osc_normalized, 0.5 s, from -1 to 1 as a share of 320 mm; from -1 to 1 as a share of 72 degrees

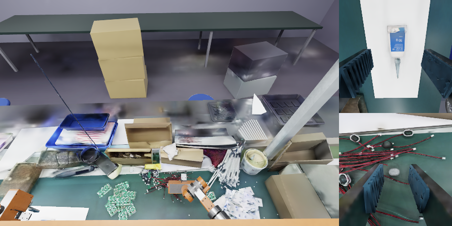R 398 -74 35, 49 -1 -87, -1 -100 0, 31. L 215 625 100, 0 -12 -99, -100 5 0, 61. Base. Camera 60 -1 954, 69 0 -73, -1 -100 0

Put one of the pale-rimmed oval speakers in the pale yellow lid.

[0.033, 0.007, -0.049, 0.001, 0.000, -0.027, 0.30, 0.000, 0.000, 0.000, 0.000, 0.000, 0.000, -0.40, 0.000, 0.000, 0.000]
